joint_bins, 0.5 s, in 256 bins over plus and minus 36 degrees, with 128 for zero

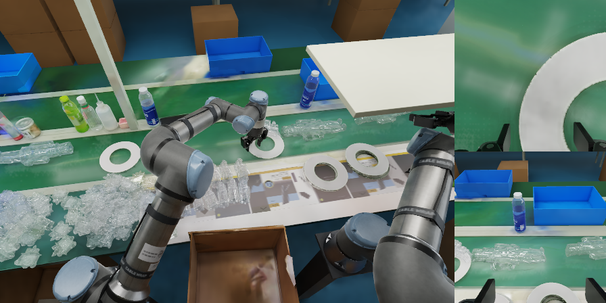R joints -136 -51 -130 -42 128 -30, 260 -660 429, 84 0 -54, 0 -100 1, 88. L joints -130 -147 -51 -72 90 -61, 547 -206 23, 0 0 -100, 34 -94 0, 66. Camera -221 47 960, 63 -10 -77, -16 -99 0

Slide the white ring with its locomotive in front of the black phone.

128 128 128 128 128 128 255 128 127 127 130 128 128 193
